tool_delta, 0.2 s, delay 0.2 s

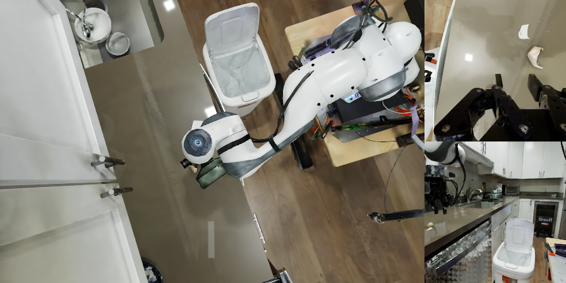R -42 1076 78, -2 100 -2, -81 -3 -58, 42. Camera 1149, 0 99 12, 100 0 0

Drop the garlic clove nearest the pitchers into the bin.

R516531500503499508501
